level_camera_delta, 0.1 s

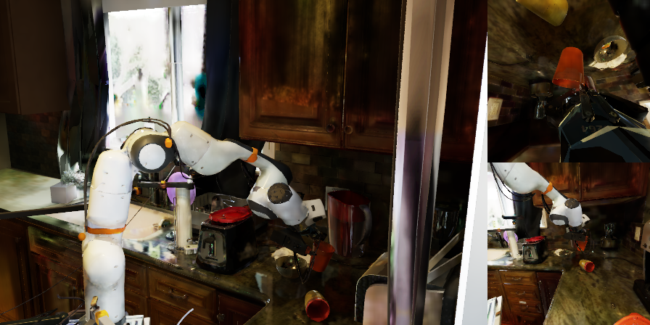R 250 599 1467, 44 68 59, -72 -12 68, 3. Camera 810, 0 22 98, 100 0 0

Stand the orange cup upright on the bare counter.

R502498528493486492497
